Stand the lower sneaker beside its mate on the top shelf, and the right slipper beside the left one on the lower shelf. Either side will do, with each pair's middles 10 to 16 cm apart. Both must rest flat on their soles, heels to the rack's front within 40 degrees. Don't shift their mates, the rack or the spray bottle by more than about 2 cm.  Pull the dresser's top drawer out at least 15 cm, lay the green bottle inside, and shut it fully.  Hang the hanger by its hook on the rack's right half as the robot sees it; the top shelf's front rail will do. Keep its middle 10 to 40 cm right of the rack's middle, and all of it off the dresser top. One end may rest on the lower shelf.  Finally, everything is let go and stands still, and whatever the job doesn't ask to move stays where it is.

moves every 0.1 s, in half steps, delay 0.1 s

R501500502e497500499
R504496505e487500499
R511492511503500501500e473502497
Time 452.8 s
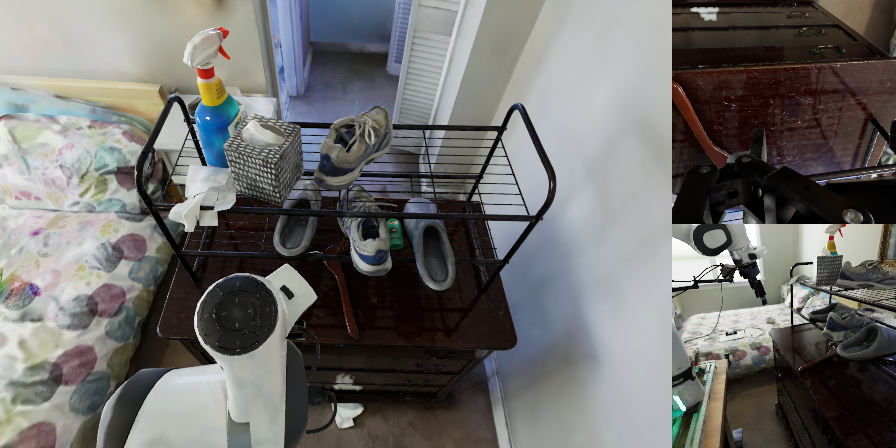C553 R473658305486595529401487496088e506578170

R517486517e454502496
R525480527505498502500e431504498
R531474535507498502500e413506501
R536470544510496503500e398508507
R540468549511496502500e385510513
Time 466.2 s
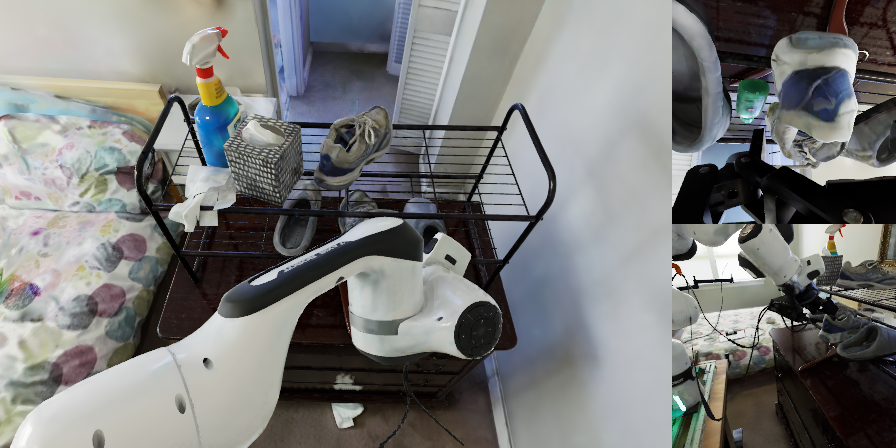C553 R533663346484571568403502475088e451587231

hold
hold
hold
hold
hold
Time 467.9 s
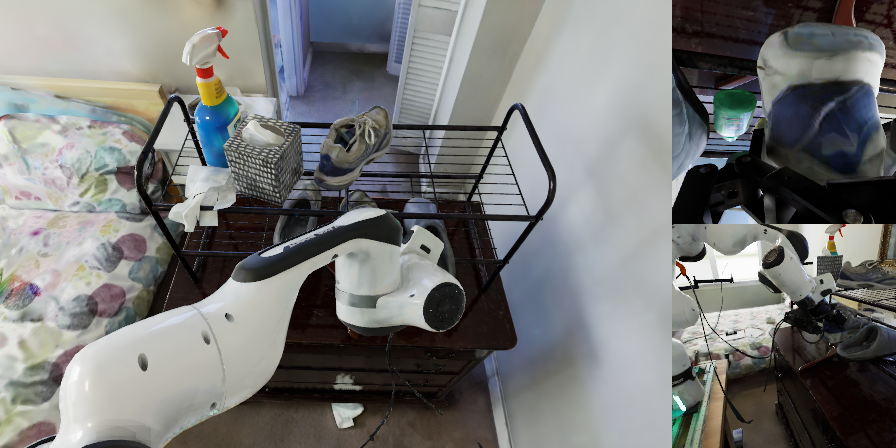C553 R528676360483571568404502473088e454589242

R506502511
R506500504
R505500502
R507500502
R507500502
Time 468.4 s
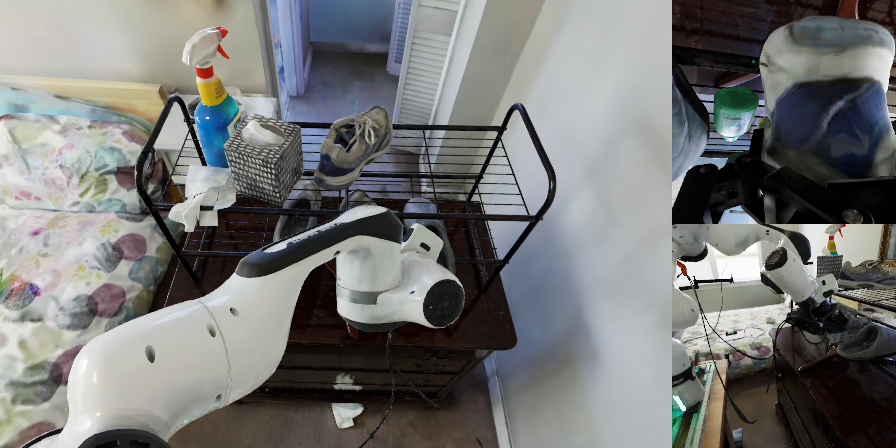C553 R528676361483571569404502474088e455589243

R503500501501502497460
R501500502500500500460
R500500500500500500460
R500502500500500500460
R500502500499500498460
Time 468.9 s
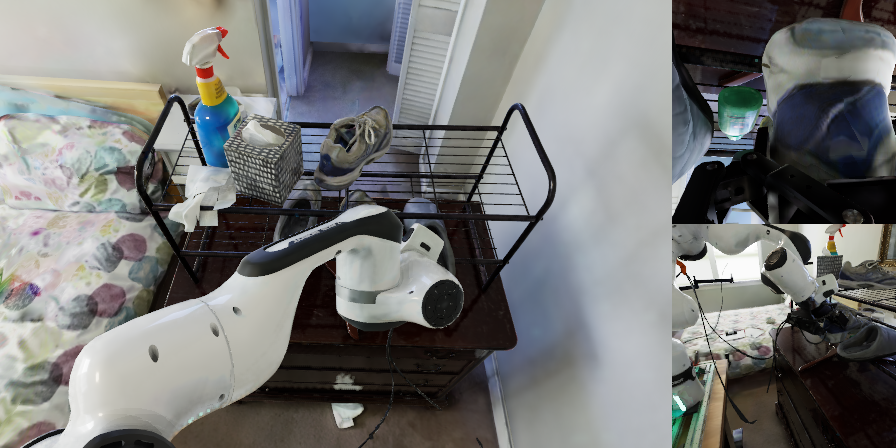C553 R528676361484570569403503474083e456588243

R500502500499500498460
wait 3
R500480496
R500458494500498500490
R500450472
R499444453
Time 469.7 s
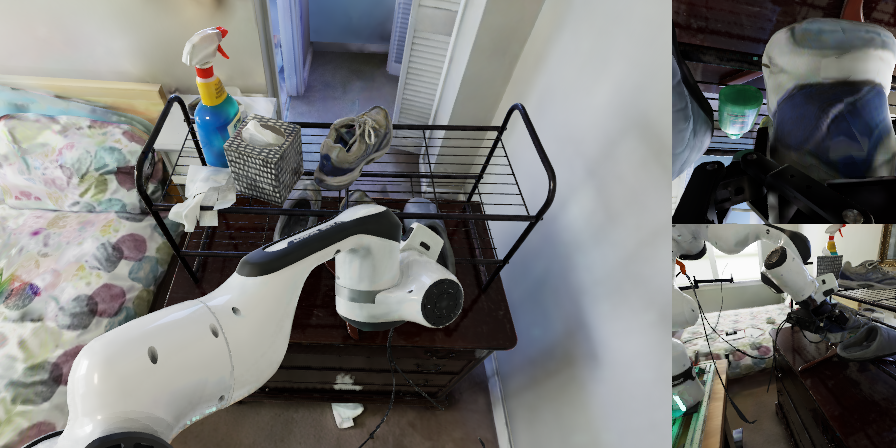C553 R529675361484571569404505474083e456588242

R498460411
R495480374498500505490
R488478350492504507490
R485466343489506504490
R478438346485514506490
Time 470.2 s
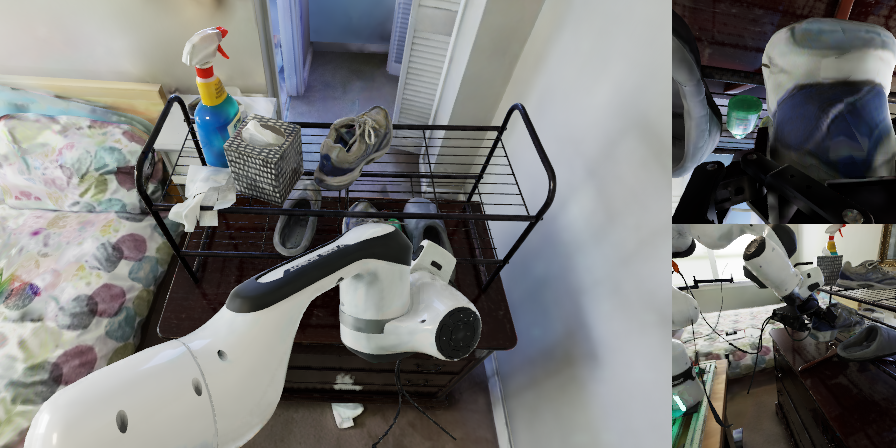C553 R531671345485572568403504474083e453586230

R470416353483518506490
R464402355481522507490
R462398354481526507490
R464400353481528507490
R467404352481528507490
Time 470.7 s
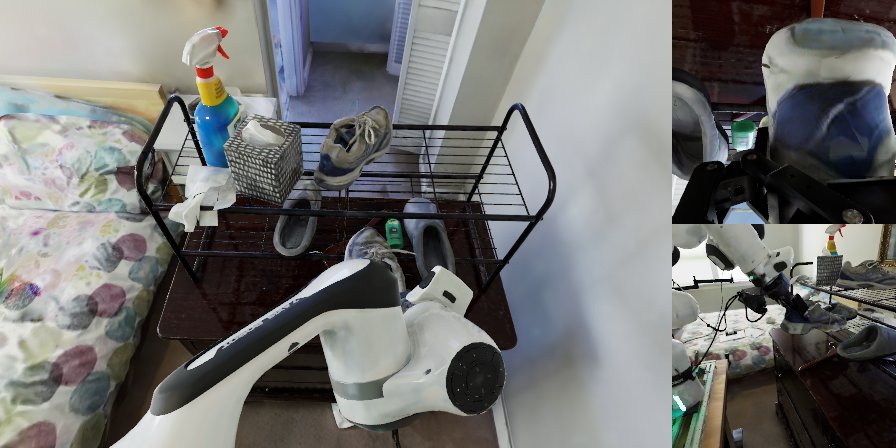C553 R529658321489580559401499483083e442595210

R471402368483530506490
R476398385486530508490
R483390421491532505490
R487378449495534504490
R498368484499536503490
